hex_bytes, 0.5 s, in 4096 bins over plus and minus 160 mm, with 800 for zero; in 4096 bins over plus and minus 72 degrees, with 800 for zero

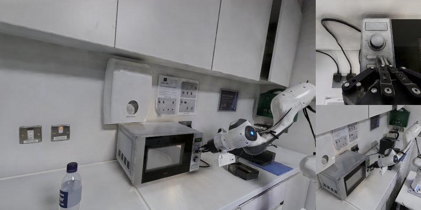R 271 340 875, -43 58 70, -85 0 -52, 0. Camera 484, 1 10 99, 99 -10 0

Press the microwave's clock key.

8B980A6E8800800800FED
